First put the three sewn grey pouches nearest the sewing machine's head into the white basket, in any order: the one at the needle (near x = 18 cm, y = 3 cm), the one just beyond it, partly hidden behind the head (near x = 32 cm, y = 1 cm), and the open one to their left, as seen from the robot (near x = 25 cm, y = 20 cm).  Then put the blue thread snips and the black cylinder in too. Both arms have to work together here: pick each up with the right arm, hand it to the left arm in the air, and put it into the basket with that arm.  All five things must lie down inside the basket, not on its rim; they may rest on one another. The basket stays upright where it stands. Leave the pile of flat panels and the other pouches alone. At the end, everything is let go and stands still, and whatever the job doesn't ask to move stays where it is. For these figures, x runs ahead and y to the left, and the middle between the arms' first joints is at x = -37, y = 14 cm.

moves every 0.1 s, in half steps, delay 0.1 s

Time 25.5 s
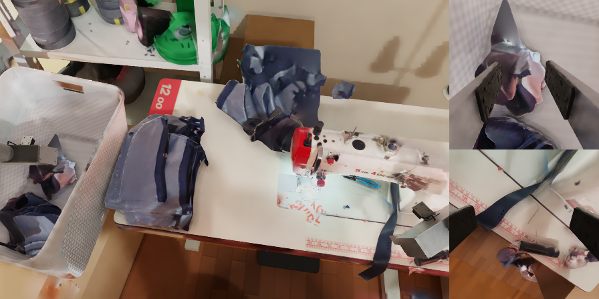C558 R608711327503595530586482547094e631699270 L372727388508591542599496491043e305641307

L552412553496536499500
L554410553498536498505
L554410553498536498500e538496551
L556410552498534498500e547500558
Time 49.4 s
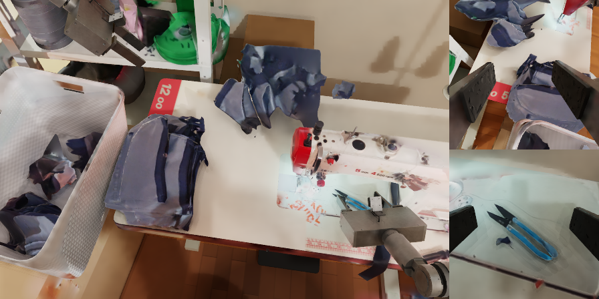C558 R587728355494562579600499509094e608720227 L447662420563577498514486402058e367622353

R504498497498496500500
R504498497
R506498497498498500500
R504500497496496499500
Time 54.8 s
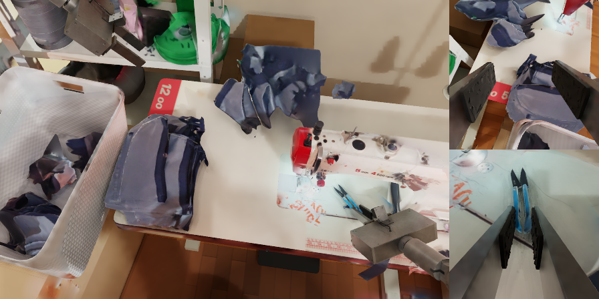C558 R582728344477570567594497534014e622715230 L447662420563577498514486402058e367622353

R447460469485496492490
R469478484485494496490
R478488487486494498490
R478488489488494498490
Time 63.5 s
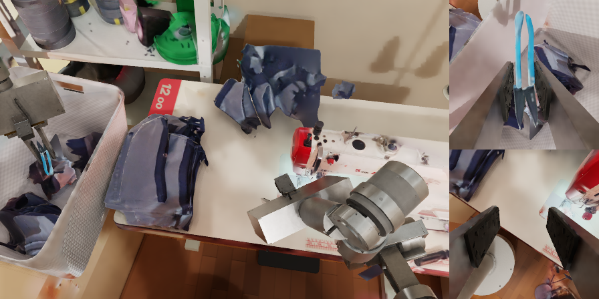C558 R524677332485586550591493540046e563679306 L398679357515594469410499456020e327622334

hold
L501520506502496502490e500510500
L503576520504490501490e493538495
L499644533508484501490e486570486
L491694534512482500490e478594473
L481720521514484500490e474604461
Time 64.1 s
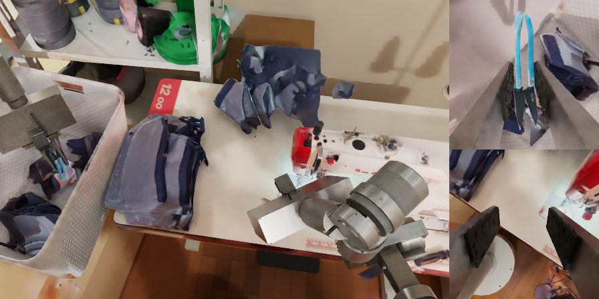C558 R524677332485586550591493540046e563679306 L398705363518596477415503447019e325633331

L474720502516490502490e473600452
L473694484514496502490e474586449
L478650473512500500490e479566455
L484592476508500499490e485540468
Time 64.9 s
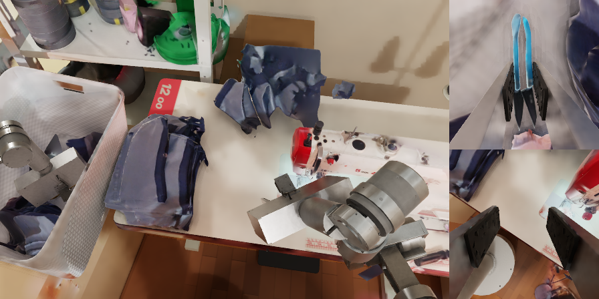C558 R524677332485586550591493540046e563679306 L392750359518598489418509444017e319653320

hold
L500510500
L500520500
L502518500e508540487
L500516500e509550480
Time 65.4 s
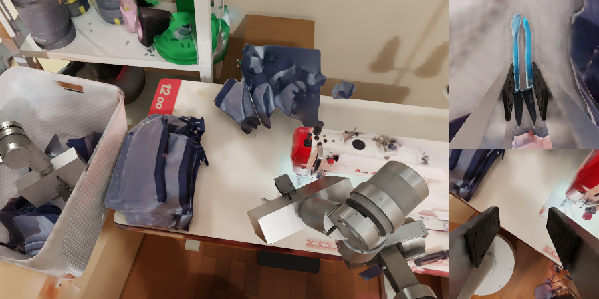C558 R524677332485586550591493540046e563679306 L392752360518598490418509444017e319655320

L502512498500500500522
L502504498500500500522
L500500500500500500513
hold
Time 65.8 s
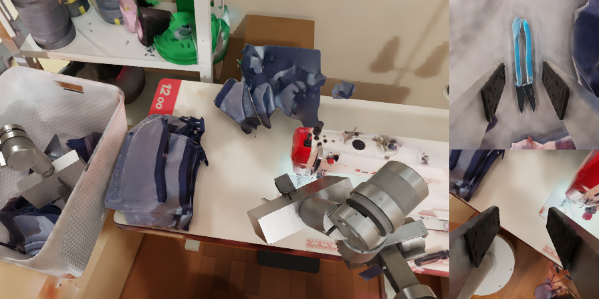C558 R524677332485586550591493540046e563679306 L392754360518598490418509444038e320660318

hold
hold
L496458501
L492416503502500498500
L489398508e476466491
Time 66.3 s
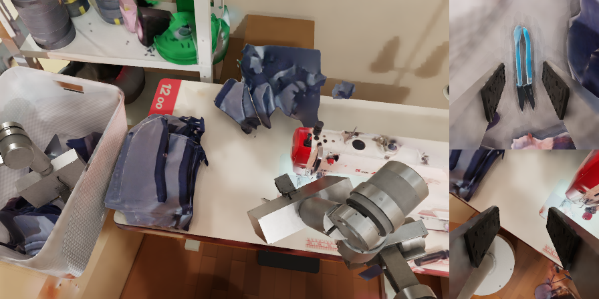C558 R524677332485586550591493540046e563679306 L392746360519598490417510444038e318657318

L489398506503498495500e480468491
L493400505
L491400505
L504402512498500500500
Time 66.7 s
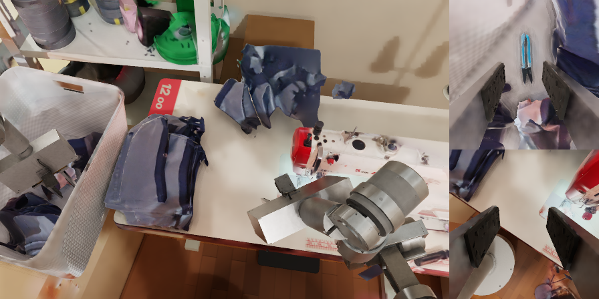C558 R524677332485586550591493540046e563679306 L390724361521597491418512444038e316649319

L516406516496502503500
L535408521491504507507
L547410527488506512507
L553412529486506512507
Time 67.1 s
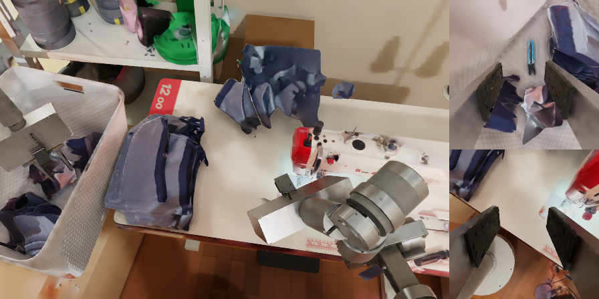C558 R524677332485586550591493540046e563679306 L395705365515598484417504445044e325641329

L552412527486506512505
L552412527486506512506e612484574
L552412527486506512505e621486567
L554414524486508512507
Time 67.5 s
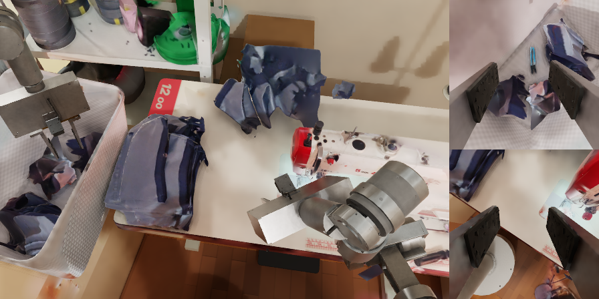C558 R524677332485586550591493540046e563679306 L405687370505596473415489449053e346635344

L554412526488508512505
L533446515493504507500e575476527
L511484504e529506508
hold
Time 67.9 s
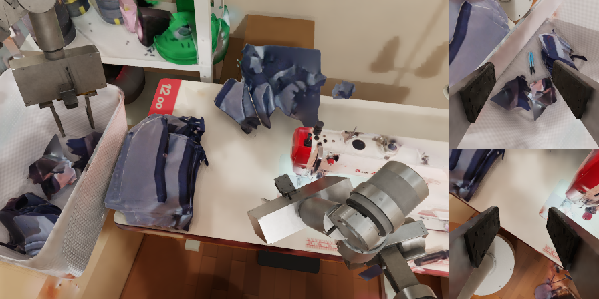C558 R524677332485586550591493540046e563679306 L412676374498594467414482453058e362630352

hold
hold
Re493504495 Le500500500
Re486508490 Le500500500
Re484508490 Le500500500
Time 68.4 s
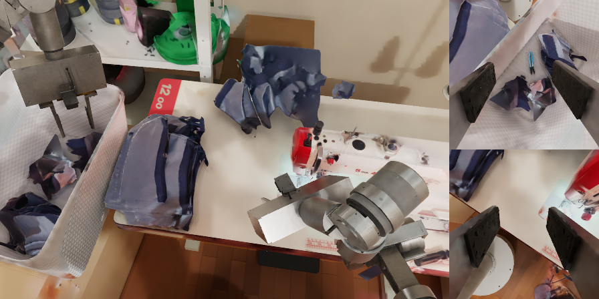C558 R524677332485585550591492540046e563679305 L412676374498594467414482452058e362630352

Re486508490 Le500500500
hold
hold
hold
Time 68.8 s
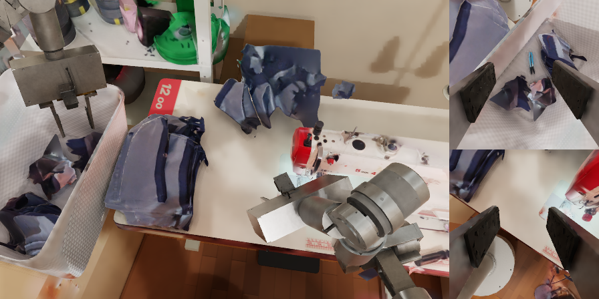C558 R524677333485585550591492540046e561680304 L412676374498594467414482452058e362630352

hold
hold
hold
hold
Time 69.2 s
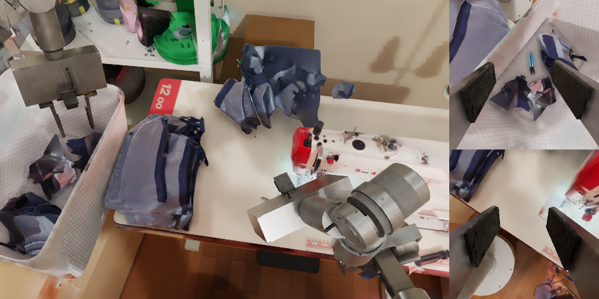C558 R524677333485586550591492540046e561680304 L412676374498594467414482452058e362630352

hold
R502502502500502502500e501504496
R508508511499512508500e502514490
R520516525496528515500e503528479
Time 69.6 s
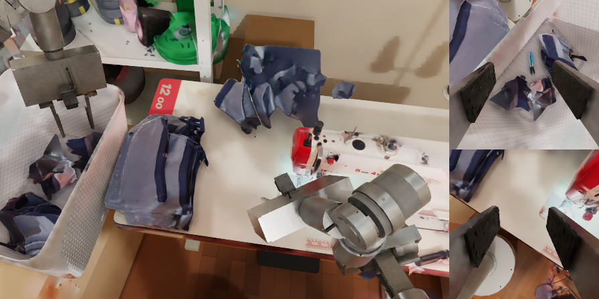C558 R525678333485586549593495538046e561682302 L412676374498594467414482452058e362630352

R534526537495542521500e505540469
R553538543495552523500e508550458
R575552545495562523500e510558448
R601566542493572521500e511562440
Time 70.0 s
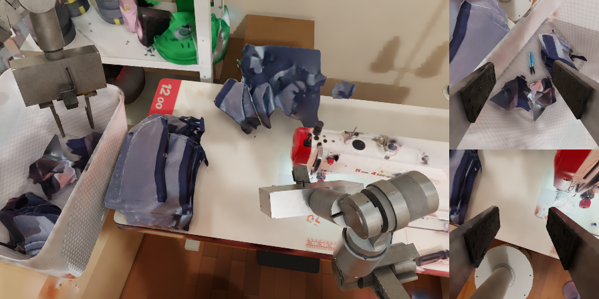C558 R535685342490585552599511501046e562691294 L412676374498594467414482452058e362630352

R628580532492578517500e510564432
R651592512494582511500e511564424
R668600487492582503500e510562418
R680602461489580496500e510554418
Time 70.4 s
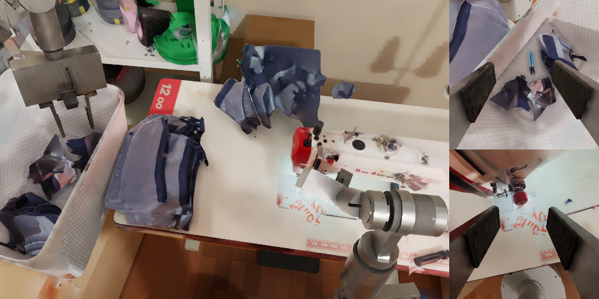C558 R566703345513587548581518444046e564704279 L412676374498594467414482452058e362630352

R683598436488578490500e510548418
R677588415489572483500e510544418
R661572401489562479500e509536422
R641554398489552479500e506528430
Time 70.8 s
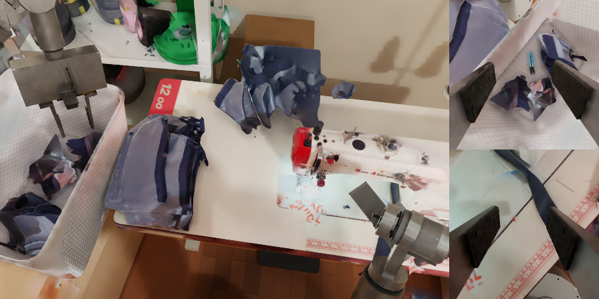C558 R602720329543586526543506410046e566713263 L412676374498594467414482452058e362630352

R613538406489540481500e506522443
R582526425492528485500e506516457
R546514455497516490500e502510473
R518506483497506496500e501504490
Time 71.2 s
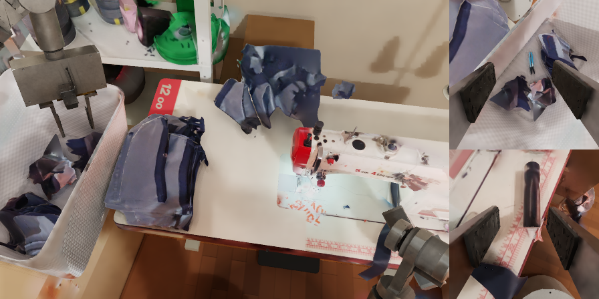C558 R620726314556582511522498402046e567716254 L412676374498594467414482452058e362630352

R504500497
hold
hold
hold
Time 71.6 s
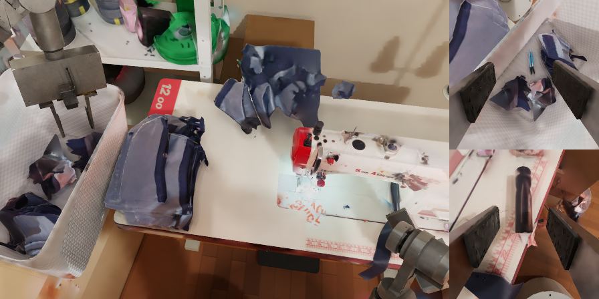C558 R621726314557582511521498402046e567717253 L412676374498594467414482452058e362630352

hold
R504512499
R506524501502500502500
R508528501503498504500
R506518501e524508484
R506518501502500502500e526508486
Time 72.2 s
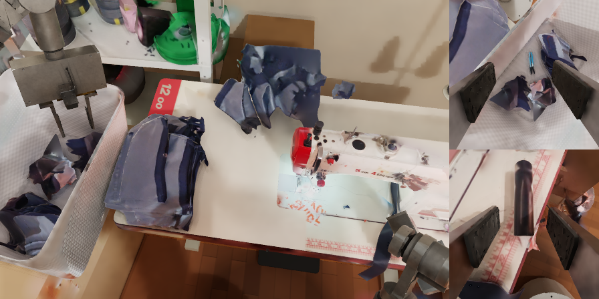C558 R623730314556582512522500402046e568718250 L412676374498594467414482452058e362630352

R508524501
R506516499500500502460
R502504500500500502460
R500500500500500500473
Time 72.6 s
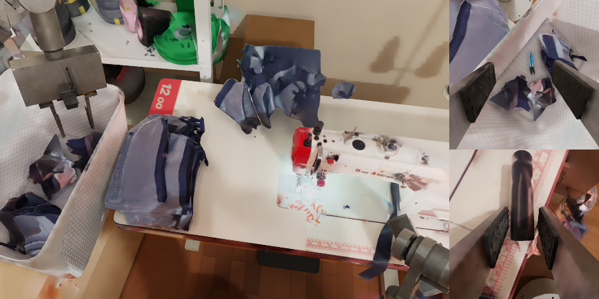C558 R623733314554583512522500402023e571718248 L412676374498594467414482452058e362630352

R500500500500500500479
R500500500500500500479
R500500500500500500479
R515486518498494510490
R530468536495490523490
R519472532499478518490
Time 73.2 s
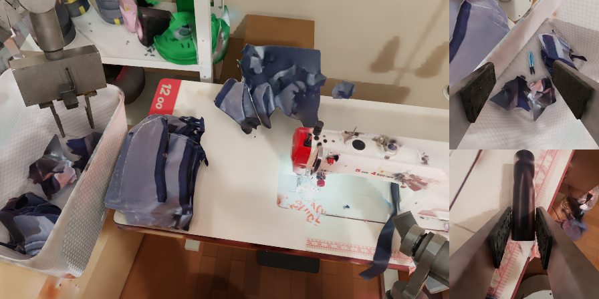C558 R626730318547587513526500403022e575718252 L412676374498594467414482452058e362630352

R501486518501468508490
R493494505499466506490
R493494505499464506490
R493494507499464506490e543504490
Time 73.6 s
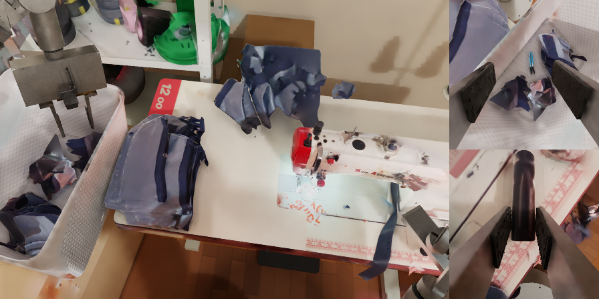C558 R625728321537590523550502413022e582717257 L412676374498594467414482452058e362630352

R493496507499464506490e545504489
R493494507501464506490
R493494505501464506490
R493494505499464506490
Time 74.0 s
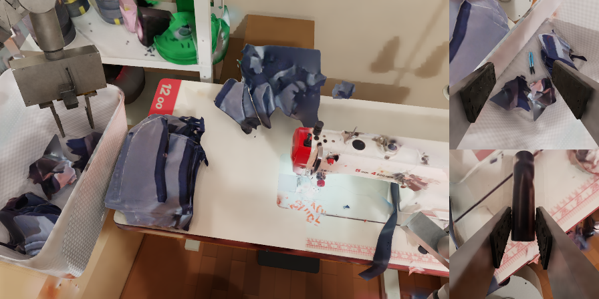C558 R623727322525592531571504430022e590717255 L412676374498594467414482452058e362630352

R493496507499466506490
R491496507499466506490
R491494507501464506490e550496497
R489492506501464506490e552494496
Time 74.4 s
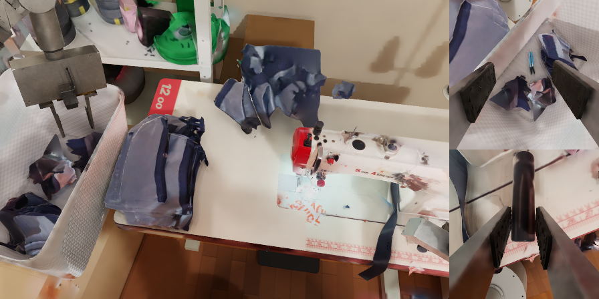C558 R621726324512592536587508451022e597716255 L412676374498594467414482452058e362630352

R487490506499464504490
R463474508501464504490
R441458511505464503490
R425448513507464503490
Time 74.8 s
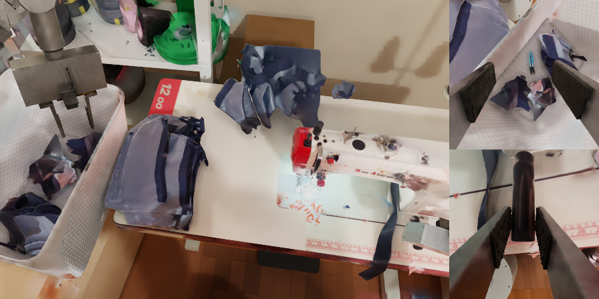C558 R614722325499593538597511476023e603714259 L412676374498594467414482452058e362630352

R417442512507464503490e508478553
R413440513507462503490e507474560
R415440513506462501490
R415440513506464501490
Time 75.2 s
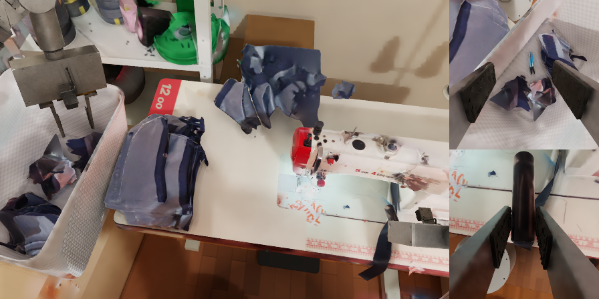C558 R596710328487591540599513504023e603709271 L412676374498594467414482452058e362630352

R411440515507464503490
R411438515507464503490e490460566
R411438513507462503490e494456566
R415440511506462501490
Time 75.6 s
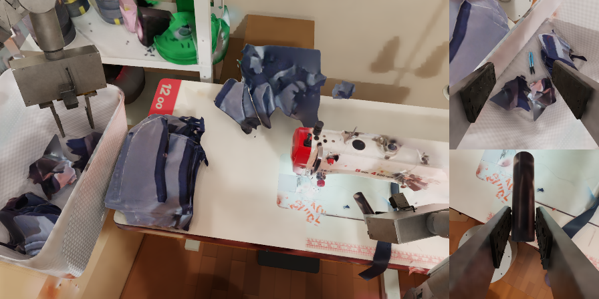C558 R578697330474589539594514530023e598701285 L412676374498594467414482452058e362630352

R415440513507464503490
R413440513507462503490
R411440511507462503490e478450556
R411438511507462503490e481448551
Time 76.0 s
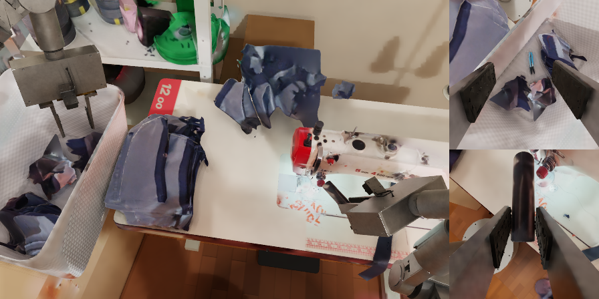C558 R559685332463587533582514555023e591691297 L412676374498594467414482452058e362630352

R415438511506462501490
R413440511506464501490
R411440511507464503490
R413440511507462503490e480444539
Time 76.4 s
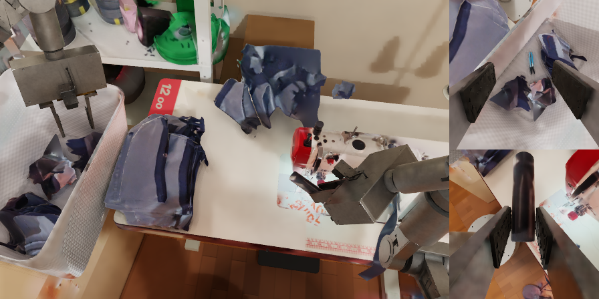C558 R541673335454585525564513576023e584681306 L412676374498594467414482452058e362630352

R413440511507462503490e487442538
R452464505504478501490
R486488500
hold
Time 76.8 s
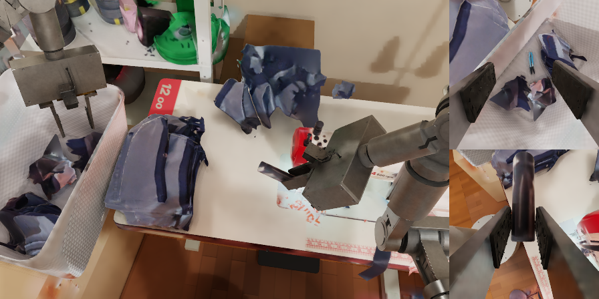C558 R530665337448583519550511586022e581673311 L412676374498594467414482452058e363630352

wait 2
L512500500500498500500e506500501
L545502501502494498500e525504506
L587506501504488497500e552508512
L629508497503482495500e577510515
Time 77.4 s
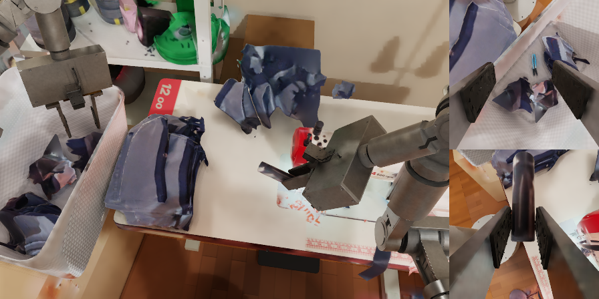C558 R530665337448583519550511586022e581673311 L421676374501595468417483447058e369631353

L662504488503480493500e599510516
L687500476503478491500e615510511
L703496462501474490500e626508505
L710488446499472490500e633504496
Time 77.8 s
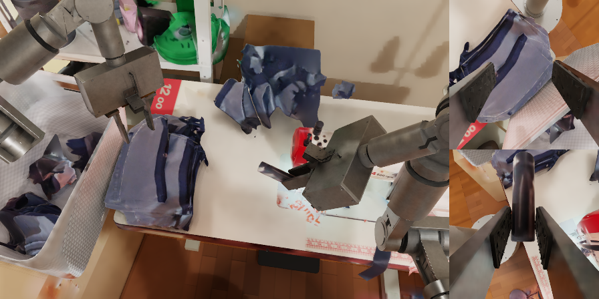C558 R530665337448583519550511586023e581673311 L459677370512595471427488432058e390633355

L710482430497474490500e636500488
L702476419494476489500e630496479
L685470412492478489500e619494474
L659468412493480491500e607492470
